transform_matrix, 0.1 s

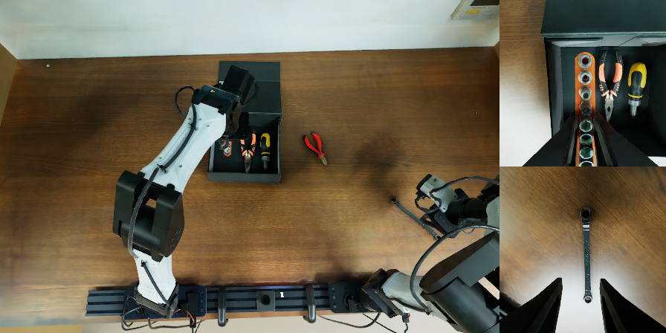R 187 -411 90, 16 15 -97, 65 -76 -1, 38. L 406 88 137, 25 2 -97, -6 -100 -4, 17. Camera 23 35 914, 35 0 -94, -3 -100 -1
right matrix: 0.739 0.654 0.161 0.187 0.636 -0.756 0.155 -0.411 0.223 -0.012 -0.975 0.090; gripper: 0.038
left matrix: 0.967 -0.056 0.250 0.406 -0.063 -0.998 0.022 0.088 0.248 -0.037 -0.968 0.137; gripper: 0.017

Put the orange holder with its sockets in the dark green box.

right matrix: 0.709 0.681 0.183 0.187 0.658 -0.732 0.177 -0.416 0.255 -0.005 -0.967 0.094; gripper: 0.039
left matrix: 0.967 -0.055 0.249 0.405 -0.062 -0.998 0.020 0.088 0.247 -0.035 -0.968 0.136; gripper: 0.000
